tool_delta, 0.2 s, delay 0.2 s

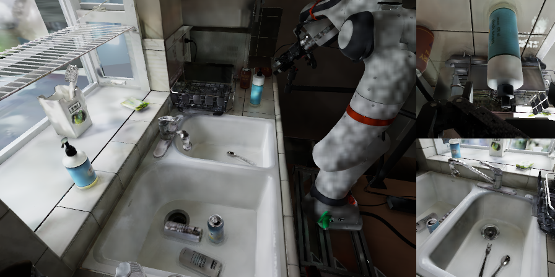R 339 456 1103, -65 75 15, -19 3 -98, 88. Camera 666, 0 64 77, 100 0 0

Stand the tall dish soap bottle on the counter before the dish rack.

R502507494496503502499
